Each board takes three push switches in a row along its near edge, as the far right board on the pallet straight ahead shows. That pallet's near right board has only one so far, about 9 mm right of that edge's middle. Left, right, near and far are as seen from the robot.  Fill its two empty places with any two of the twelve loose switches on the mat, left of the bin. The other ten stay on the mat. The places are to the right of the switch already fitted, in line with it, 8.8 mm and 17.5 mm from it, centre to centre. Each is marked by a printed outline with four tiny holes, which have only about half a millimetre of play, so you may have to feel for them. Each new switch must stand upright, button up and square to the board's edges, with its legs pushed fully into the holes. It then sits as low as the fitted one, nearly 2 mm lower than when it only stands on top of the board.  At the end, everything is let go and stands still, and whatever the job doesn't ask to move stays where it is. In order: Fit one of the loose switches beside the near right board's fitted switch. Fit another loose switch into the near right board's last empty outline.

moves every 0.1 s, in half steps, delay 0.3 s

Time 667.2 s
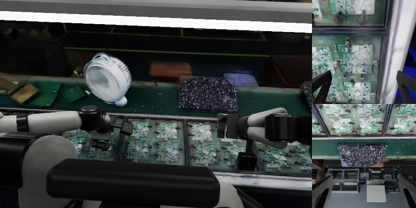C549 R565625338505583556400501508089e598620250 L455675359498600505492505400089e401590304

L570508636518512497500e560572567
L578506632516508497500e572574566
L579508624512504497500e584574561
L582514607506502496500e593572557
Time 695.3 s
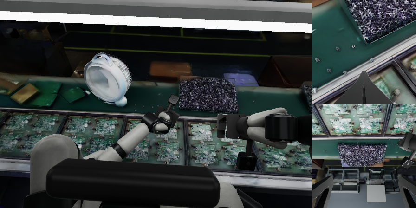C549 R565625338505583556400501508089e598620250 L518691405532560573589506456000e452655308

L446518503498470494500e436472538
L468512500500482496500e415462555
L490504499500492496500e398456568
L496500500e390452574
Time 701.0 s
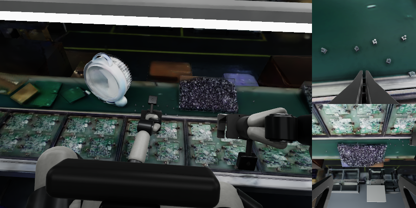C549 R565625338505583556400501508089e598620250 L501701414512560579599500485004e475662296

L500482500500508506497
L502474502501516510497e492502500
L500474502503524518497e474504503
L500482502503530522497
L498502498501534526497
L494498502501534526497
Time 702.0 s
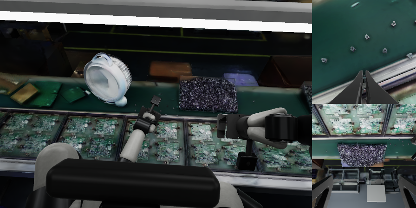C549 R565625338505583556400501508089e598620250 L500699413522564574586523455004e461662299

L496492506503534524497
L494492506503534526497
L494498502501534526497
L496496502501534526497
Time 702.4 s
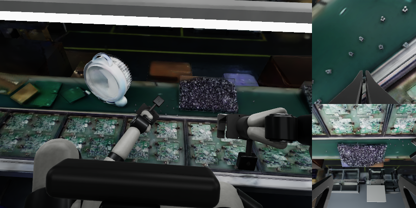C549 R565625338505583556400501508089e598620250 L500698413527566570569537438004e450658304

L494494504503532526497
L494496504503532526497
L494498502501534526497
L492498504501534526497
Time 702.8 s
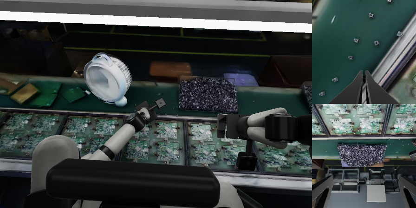C549 R565625338505583556400501508089e598620250 L499697413531570565546549426004e441652309

L492496504501532526497
L492496504501532526497
L494498502501532526497
L490498505501532526497
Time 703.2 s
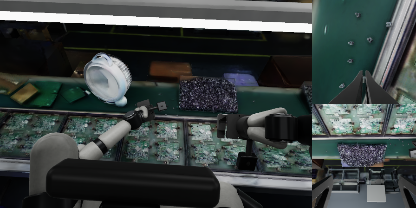C549 R565625338505583556400501508089e598620250 L498697414532575558519555419004e435645314

L492498502501532526497e486452529
L492498502502532528497e488452529
L492496504501532526497
L490496507503532526497
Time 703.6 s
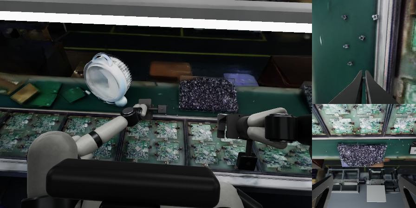C549 R565625338505583556400501508089e598620250 L498698413532579552490557419004e431638319

L490500505501532526497
L492502502502532528497
L492498504501532526497
L496496502501532526497
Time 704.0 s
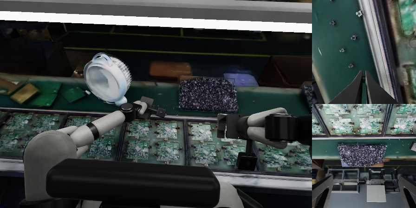C549 R565625338505583556400501508089e598620250 L497698414529584546462555425004e430631323

L498498502501532526497
L502498502501534526497
L500498504501532526497
L498496504503532526497
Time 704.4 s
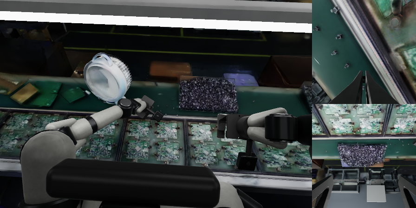C549 R565625338505583556400501508089e598620250 L495699414524588541437546437004e432625326

L500496502503532526497
L500498502501532526497
L500498504501532526497
L500498504501532526497
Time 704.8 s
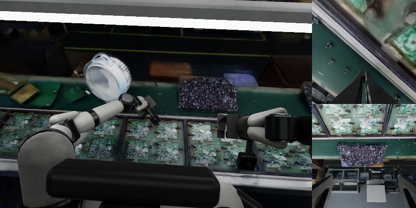C549 R565625338505583556400501508089e598620250 L494699414517591538418535455004e435620330

L502498504503534524497
L504498504503534524497
L504496504503532524497
L506496504503532524497
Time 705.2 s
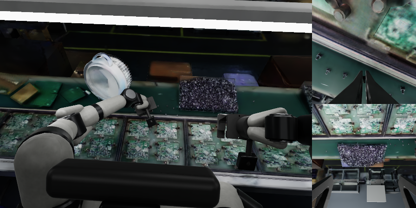C549 R565625338505583556400501508089e598620250 L493700415509593536405519475004e441616333

L508496504501528518497
L506496502501522514497
L506494502502512508497
L506494504
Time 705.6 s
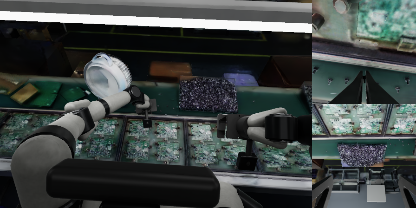C549 R565625338505583556400501508089e598620250 L493701415502593536400503497004e446614335

L504496502
L504496502
L504496502
L504496502
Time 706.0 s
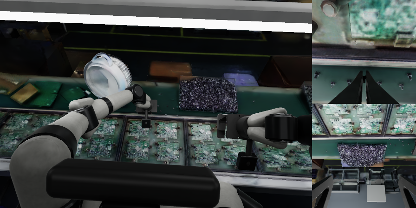C549 R565625338505583556400501508089e598620250 L493701415500593536400500501004e449612335

L504496502
hold
hold
hold
L500504500
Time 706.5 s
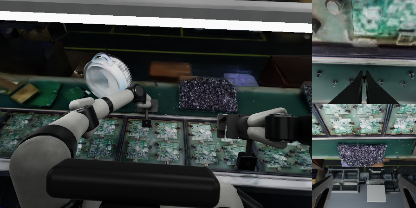C549 R565625338505583556400501508089e598620250 L493700415501593537400500502004e449612335

L500508500
L500510500
L502510500
L502510500
L502508500
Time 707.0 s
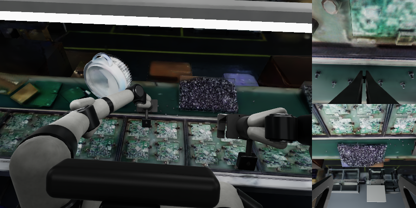C549 R565625338505583556400501508089e598620250 L493701415500593537400499502004e450612336

L502508498
L500504500
hold
hold
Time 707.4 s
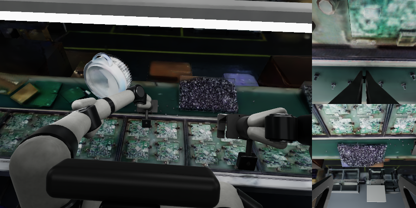C549 R565625338505583556400501508089e598620250 L493702416500593537400499503004e451613336

hold
hold
hold
hold
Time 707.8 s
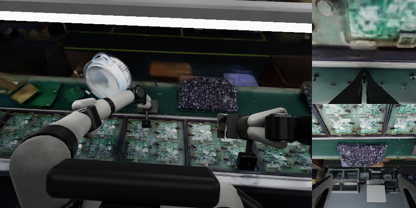C549 R565625338505583556400501508089e598620250 L493702416500593537400499502004e451613336

hold
hold
L500504500
L500506500
L500504498
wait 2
L496504498
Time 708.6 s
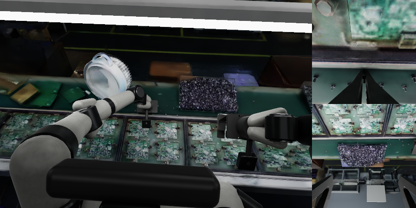C549 R565625338505583556400501508089e598620250 L493702416500593537400499502004e451613336

L498504498
hold
L498502500
L498500500
L500500498500500500514
L500500500500500500513
L502500500498500500510
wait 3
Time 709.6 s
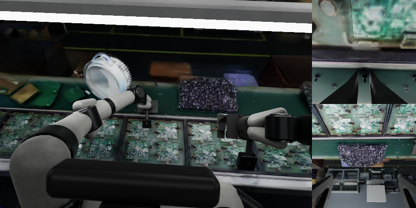C549 R565625338505583556400501508089e598620250 L494702416501593537400500502015e451613336

L498492498
L498482496
L498470498
L494466500
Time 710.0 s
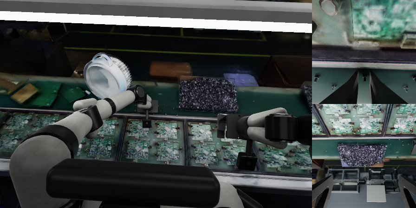C549 R565625338505583556400501508089e598620250 L494702416501593537400500502015e451613336

L494472506
L498486504
hold
hold
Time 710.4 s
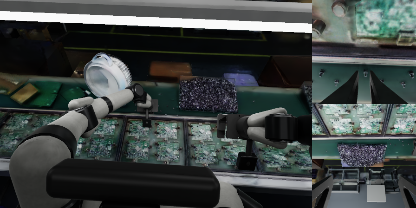C549 R565625338505583556400501508089e598620250 L494698415501593536400501502015e448612335

hold
L502496502502498500500e496500500
L511492511506490496500e500506500
L520486527510480491500e506512500
L528480538511470487500e512516499
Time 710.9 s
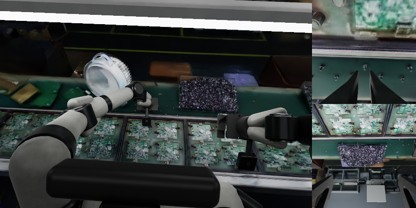C549 R565625338505583556400501508089e598620250 L494698415501593536400500502015e448611336

L533478544513460483500e518522499
L538474542511452479500e522526499
L528474538507444480500e522530497
L516478529503438478500e524532497
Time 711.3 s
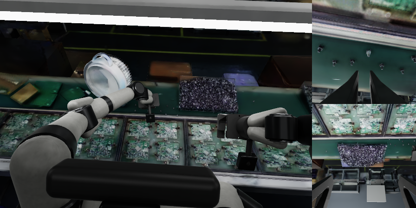C549 R565625338505583556400501508089e598620250 L496694423498590544402507482015e449614335

L505488518497432476500e522532495
L496500502489430475500e524532495
L491508488482430473500e524530493
L492516472476432471500e522530493
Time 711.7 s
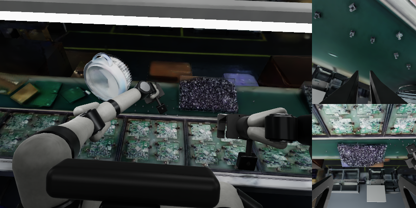C549 R565625338505583556400501508089e598620250 L498689430491589545421521442015e453619335

L494520462472434474500e520528493
L497524456471442476500e520524493
L505522456473450476500e518522493
L510518459477458477500e514518493
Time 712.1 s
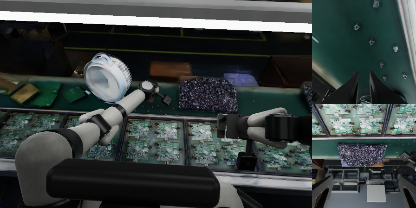C549 R565625338505583556400501508089e598620250 L494692426489596526463520409015e457625334

L510514467481470483500e510514495
L509508479487482489500e508508498
L508500492496492494500e506504498
L506498498
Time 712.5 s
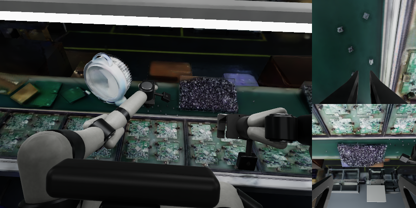C549 R565625338505583556400501508089e598620250 L494696418498600507494507400015e460628332

L504498500
hold
hold
L502506502
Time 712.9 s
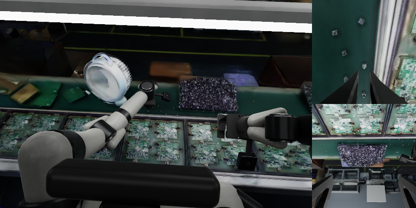C549 R565625338505583556400501508089e598620250 L494696417500600505497505400015e460629332

L502512506
L503512510500498500500
L505506512
L507500512
L507498510
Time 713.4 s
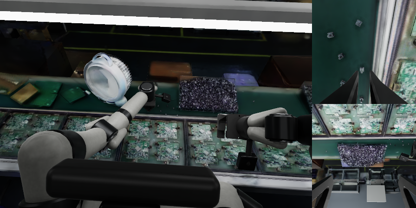C549 R565625338505583556400501508089e598620250 L494700416500600502499502400015e462628332

L500506506
L498506506e506486506
L498502504e504488506
L502492508
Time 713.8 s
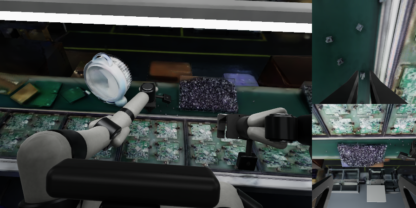C549 R565625338505583556400501508089e598620250 L495701417501600503498503400015e464627333

L502490508
L500492508
L502496506
L500498504
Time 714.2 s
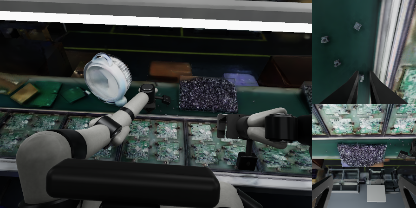C549 R565625338505583556400501508089e598620250 L495702416500600503498503400015e465626334

hold
hold
hold
L500498502500498500485
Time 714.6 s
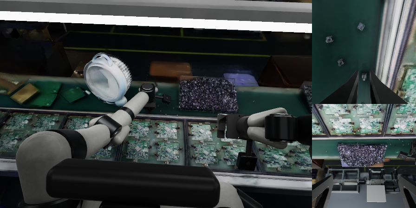C549 R565625338505583556400501508089e598620250 L495701417500600504498504400015e465625334

L500498502500498500485
hold
hold
hold
hold
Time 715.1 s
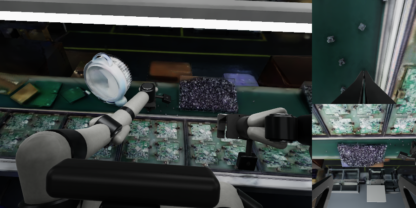C549 R565625338505583556400501508089e598620250 L495701417501600504499504400001e465625334

L500482498
L500464500
L500470498
L492492498
L494506494
L500504494
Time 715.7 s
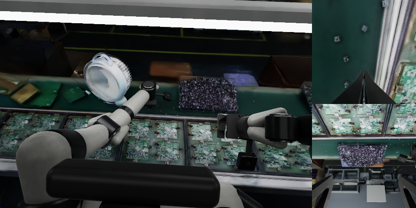C549 R565625338505583556400501508089e598620250 L496695418501600505499505400001e463625334

L500504494
L500504494
L500504494
L500502496
hold
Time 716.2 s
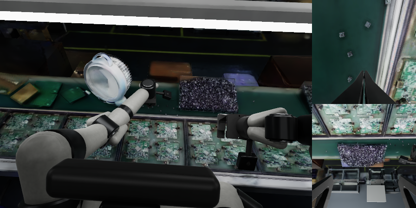C549 R565625338505583556400501508089e598620250 L496695418501600505499505400001e463625334

hold
hold
L506496502502500500499e498502500
L526486502508500496499e498500498
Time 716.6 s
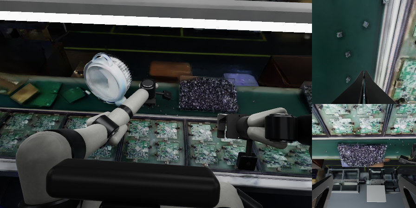C549 R565625338505583556400501508089e598620250 L495695418500600504499504400001e462625334

L554470503516498491499e494500498
L580458497519498487499e494500496
L595456479519498485499e494500496
L605462452517500485499e490500495
L603476418511502487499e488500495
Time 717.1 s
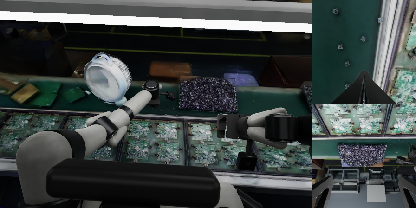C549 R565625338505583556400501508089e598620250 L505692416506599510501510401001e461626333

L590498385502502492499e486500493
L566516356494502498499e486500493
L539528338488504505499e484502493
L510536331487506511499e482502493
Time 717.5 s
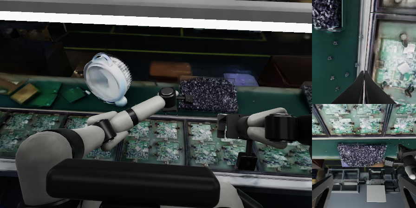C549 R565625338505583556400501508089e598620250 L527688398515598516501516401001e459626332

L483536343485506517499e482500493
L466530364487506519499e484500495
L466518400491506515499e488498497
L477508443496504508499e492498498
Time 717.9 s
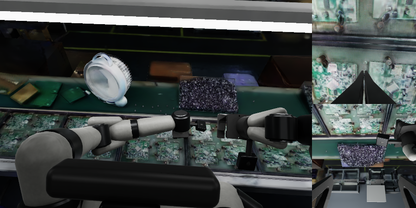C549 R565625338505583556400501508089e598620250 L531696362508600503496503400001e457627330

L489500487e498498500
L498496506
L502496508
L502496506
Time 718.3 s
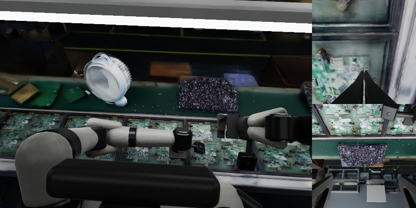C549 R565625338505583556400501508089e598620250 L526699347500600497494497400001e455627329

L502496506
L502498504
hold
hold
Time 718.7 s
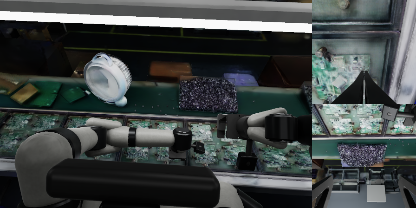C549 R565625338505583556400501508089e598620250 L526699348500600498494498400001e454627329

hold
L504508500
L508516498
L510520495
L510516493
L506512496
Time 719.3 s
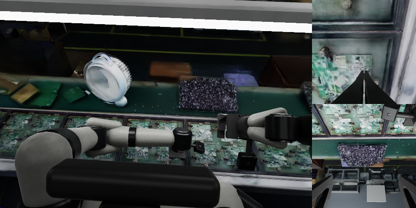C549 R565625338505583556400501508089e598620250 L526699349500600500494500400001e455627329

L502512500
L498510496
L496508492
L494506492
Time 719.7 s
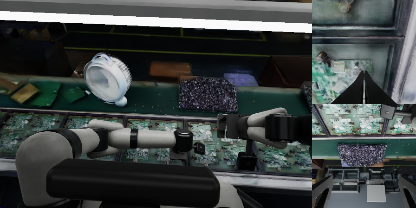C549 R565625338505583556400501508089e598620250 L527701348500600499494499400001e456628329

L494506494
L492506494e496494502
L494504494e498494502
L494504492
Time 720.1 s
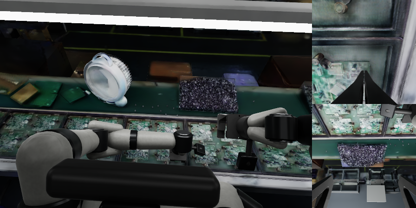C549 R565625338505583556400501508089e598620250 L526702347501600499493499400001e455628328

L496504498
L498504496
L498504496
L498504498
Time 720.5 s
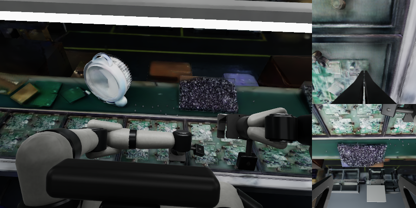C549 R565625338505583556400501508089e598620250 L526702347500600500494500400001e455628329

L498504498
L498504498
hold
hold
L496502502
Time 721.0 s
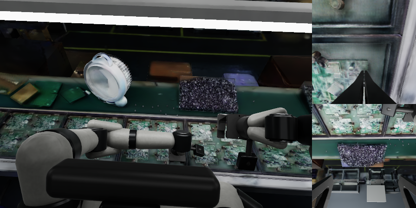C549 R565625338505583556400501508089e598620250 L526702347500600500493500400001e455628329

L492504502
L490506503
L490506505
L488504505
L488504505
L490504505
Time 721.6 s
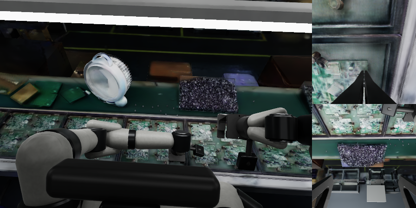C549 R565625338505583556400501508089e598620250 L526702347501600500492500400001e454628329

L490504505
L490504505
L490504505
L490504505
L492504504
L492504504
L496504504
L500502504
L500502504
L500502504
L500502504
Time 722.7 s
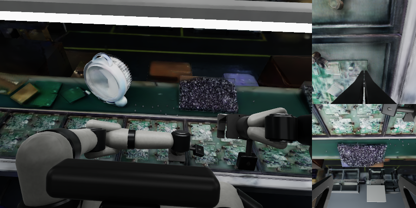C549 R565625338505583556400501508089e598620250 L526702347501600499492499400001e454628329

L500502504
L500502504
L500502504
L500502504
L500502504
L500502504
L494500504
L490500505
L490500505
L492502502
L492502502
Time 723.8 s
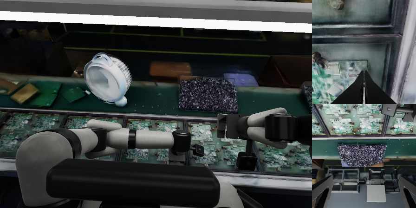C549 R565625338505583556400501508089e598620250 L526702347501600499492499400001e454628329

L492502504
L492502504
L492502504
L494504502
L494504502
L498502502
L502500502
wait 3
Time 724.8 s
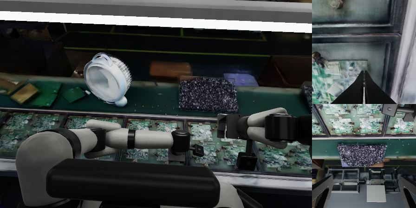C549 R565625338505583556400501508089e598620250 L526702347501600499493499400001e454628329

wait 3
L504500502
L506498500
L506498500500500500514
L504498500500500500512
L506498500500500500509
